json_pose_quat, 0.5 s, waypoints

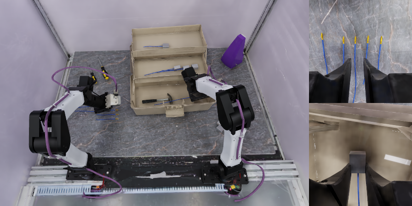R 408 -209 33, 36 -41 -84, -93 -21 -30, 24. L 310 245 67, 23 -55 -80, -97 -10 -21, 18. Camera -166 -18 943, 50 3 -86, 2 -100 -2
{"right": {"position": [0.408, -0.209, 0.033], "rotation": [0.039, 0.725, -0.629, 0.279], "gripper": 0.024}, "left": {"position": [0.310, 0.245, 0.067], "rotation": [0.125, 0.685, -0.658, 0.288], "gripper": 0.018}}

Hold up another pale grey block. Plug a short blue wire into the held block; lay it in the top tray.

{"right": {"position": [0.418, -0.210, 0.059], "rotation": [0.024, 0.708, -0.640, 0.297], "gripper": 0.039}, "left": {"position": [0.281, 0.246, 0.058], "rotation": [0.175, 0.679, -0.668, 0.251], "gripper": 0.017}}
